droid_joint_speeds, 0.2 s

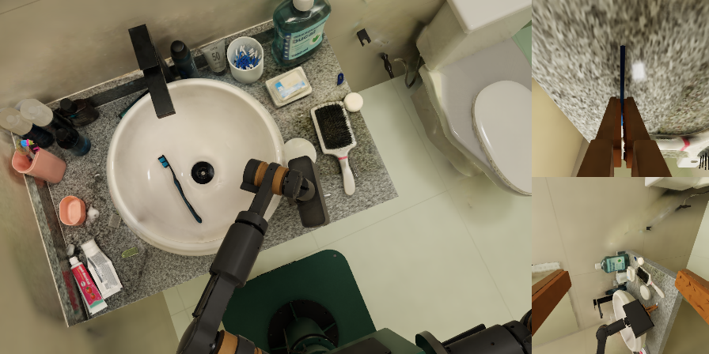R joints 156 12 106 146 109 -88 -33, 184 -492 296, 92 1 -38, -38 0 -92, 72. L joints 162 -142 90 34 150 -62 60, 390 -142 27, -6 -25 -97, 99 -16 -3, 1. Camera 314 16 1122, 15 -6 -99, -37 -93 0

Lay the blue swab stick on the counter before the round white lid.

[0.00, 0.00, 0.00, 0.00, 0.00, 0.00, 0.00, 0.00, 0.06, -0.01, 0.02, 0.01, 0.02, 0.04, 0.00, 1.00]
